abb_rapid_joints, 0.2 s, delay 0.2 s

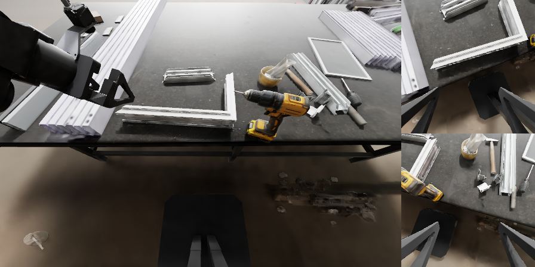R joints 22 65 -49 -115 -82 7 88, 413 -466 291, 53 14 -84, 26 -97 0, 99. L joints 63 -62 -56 142 69 52 -87, 446 225 277, 44 -18 -88, -38 -93 0, 99. Torso joints 16. Base. Camera 218 23 481, 50 0 -87, -1 -100 0
T_ROB_R: MoveAbsJ [21.9,65.4,-49.2,-115.2,-81.8,7.1,88.4], vmax, fine, tool0;
T_ROB_R: g_MoveTo 98.8;
T_ROB_L: MoveAbsJ [63.4,-61.8,-56.3,142.1,69.2,51.7,-87.3], vmax, fine, tool0;
T_ROB_L: g_MoveTo 99.0;
Set_torso [16.3];
Set_base [0.0,0.0,0.0];

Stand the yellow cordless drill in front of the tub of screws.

Set_base [19.6,2.3,0.0];
